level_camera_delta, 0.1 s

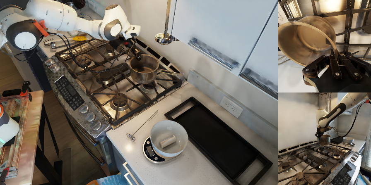R 4 769 971, 39 92 -1, -46 21 86, 10. Camera 940, 1 74 67, 100 -1 0

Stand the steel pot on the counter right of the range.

R493486492500500500490
